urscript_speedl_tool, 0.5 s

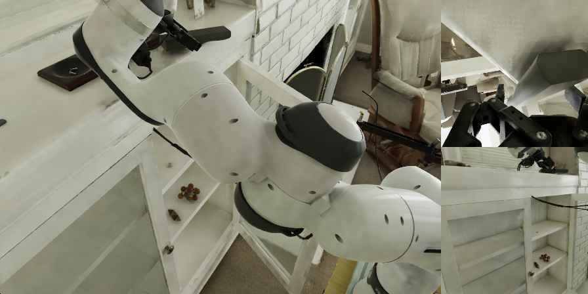R -83 357 813, 46 66 59, -62 -23 74, 80. Camera 1088, 0 67 74, 100 0 0

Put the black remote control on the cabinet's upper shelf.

speedl(in_tool([0.000, 0.000, 0.001, 0.00, 0.00, 0.00]), a=5)
rq_move(9)
